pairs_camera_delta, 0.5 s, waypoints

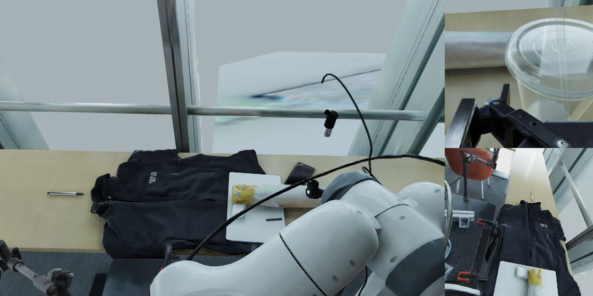R 588 257 1038, 10 -32 94, 99 10 -8, 89. Camera 978, 0 -71 -70

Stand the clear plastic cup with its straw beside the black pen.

position x=+4 y=+3 z=+14 rotation rx=-0.5 ry=+0.7 rz=-0.1 grip=-4
